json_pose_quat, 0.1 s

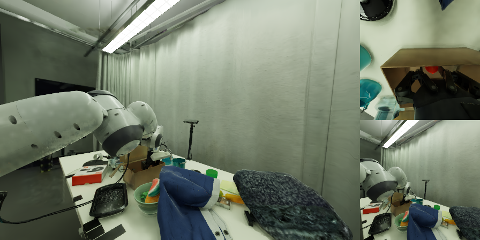R 665 347 49, -5 19 -98, -100 0 5, 55. Camera 184 -391 456, 72 69 -4, 69 -72 3
{"arm": {"position": [0.665, 0.347, 0.049], "rotation": [0.049, -0.701, 0.706, 0.085], "gripper": 0.055}}

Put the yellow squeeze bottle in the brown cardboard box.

{"arm": {"position": [0.665, 0.334, 0.113], "rotation": [0.047, -0.691, 0.717, 0.084]}}
